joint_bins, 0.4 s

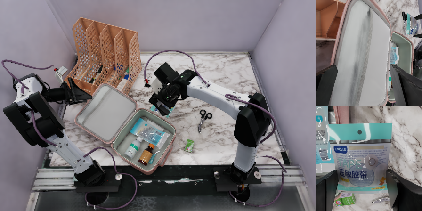R joints 46 109 93 -50 -6 -14, 289 6 133, 19 36 -91, 86 -50 -2, 66. L joints 36 110 84 -74 66 43, 326 367 165, 46 -78 -42, -28 -58 77, 79. Camera -114 44 854, 49 -1 -87, -1 -100 0

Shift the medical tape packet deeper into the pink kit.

169 135 121 151 141 154 72 128 128 128 128 128 128 226
